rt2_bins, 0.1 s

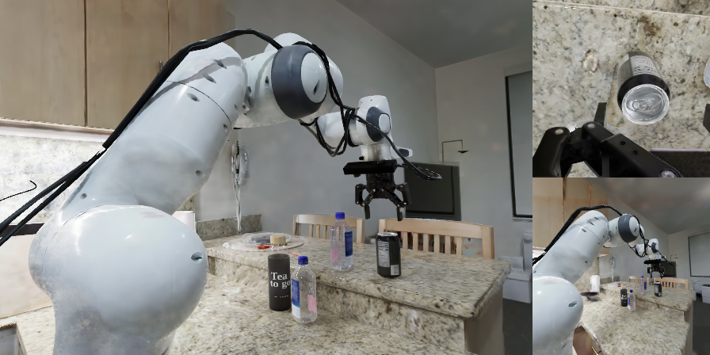R 755 43 165, 14 1 -99, -4 100 0, 87. Camera -112 -338 274, 72 70 3, 70 -72 -3

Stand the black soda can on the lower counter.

0 128 128 128 128 128 128 0
